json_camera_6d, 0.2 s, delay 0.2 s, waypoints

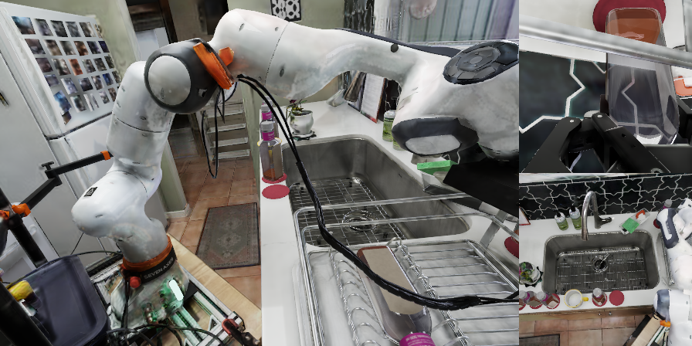R 515 45 445, 75 52 41, -22 -39 89, 59. Camera 675, -13 -89 -44
{"arm": {"position": [0.515, 0.045, 0.445], "rotation": [-0.629, 0.757, 0.176, -0.221, -0.392, 0.893], "gripper": 0.059}}

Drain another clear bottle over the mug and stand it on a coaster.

{"arm": {"position": [0.518, 0.052, 0.447], "rotation": [-0.617, 0.764, 0.189, -0.227, -0.403, 0.887], "gripper": 0.020}}
